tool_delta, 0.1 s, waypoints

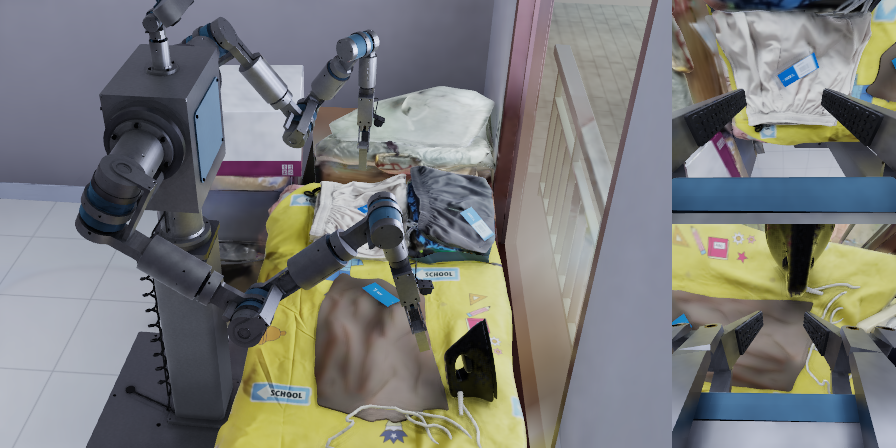R 180 1161 1275, 26 96 6, 12 2 -99, 56. L 77 1132 1963, -2 100 -1, -9 -1 -100, 93. Camera 1318, 0 56 83, 100 0 0

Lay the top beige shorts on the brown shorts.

R472384504516501514501 L500500500500500500500
